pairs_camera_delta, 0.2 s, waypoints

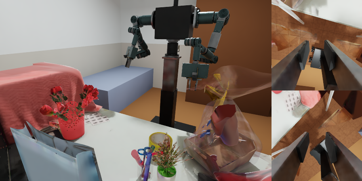R -69 -205 1330, -30 94 18, -31 -27 91, 31. L 359 -14 1016, -4 98 22, -96 -10 25, 28. Base. Head 0 58. Camera 569, 0 -94 -34

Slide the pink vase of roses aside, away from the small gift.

R: position x=+0 y=+0 z=+0 rotation rx=+0.0 ry=-0.1 rz=+0.2 grip=-1 | L: position x=+0 y=+0 z=+0 rotation rx=-0.2 ry=-0.2 rz=+0.2 grip=-1 | base forward=+20 left=-1 turn_left=+0.0
